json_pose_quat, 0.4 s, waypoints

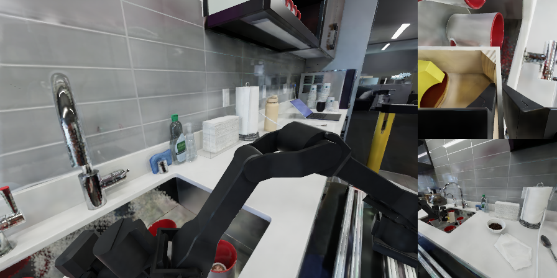R 443 463 -5, 81 46 -37, 27 27 93, 3. Camera 99 451 349, 65 -69 -31, -74 -68 -4
{"arm": {"position": [0.443, 0.463, -0.005], "rotation": [0.305, 0.379, 0.735, 0.472], "gripper": 0.003}}

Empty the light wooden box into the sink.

{"arm": {"position": [0.457, 0.485, -0.019], "rotation": [0.407, 0.193, 0.753, 0.479], "gripper": 0.000}}
